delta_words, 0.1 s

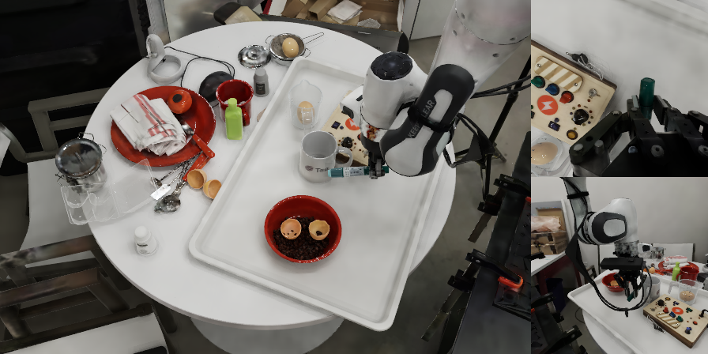R 230 1057 755, 7 99 7, -5 8 -100, 21. Camera 1148, 0 82 57, 100 1 0

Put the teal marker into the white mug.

R left 3 up 54 away 1 tipaway 1 ccw 5 tipright 12 close 21
